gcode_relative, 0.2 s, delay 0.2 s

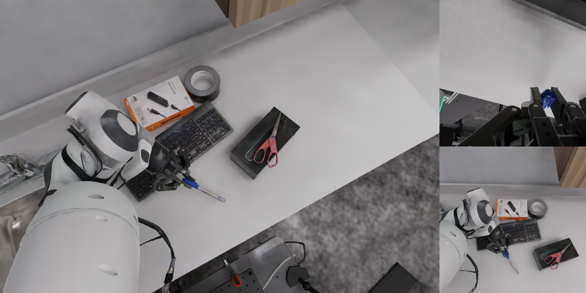R 462 -117 65, -57 -35 -75, 56 -83 -4, 13. Camera 302 -132 776, 28 -15 -95, -48 -88 0

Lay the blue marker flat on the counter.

G91 G1 X-1.1 Y-0.4 Z-15.1 A-0.5 B0.2 C-0.4 S0.0
